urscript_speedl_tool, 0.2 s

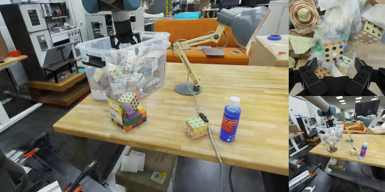R -93 231 854, 6 99 10, 98 -5 -18, 78. Camera 458, -3 48 88, 100 6 0

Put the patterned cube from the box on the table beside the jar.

speedl(in_tool([-0.002, -0.002, 0.007, 0.00, 0.00, 0.00]), a=5)
rq_move(22)
